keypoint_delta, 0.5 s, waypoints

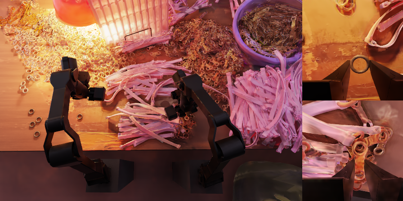R 156 821 222, 8 97 -22, 94 0 35, 10. L -292 784 299, 2 99 12, 100 -1 -8, 24. Camera 879, 0 94 34, 100 0 0

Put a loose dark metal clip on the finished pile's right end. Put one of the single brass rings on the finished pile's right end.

R501495501484500494513500505 L596487479489500500508499498
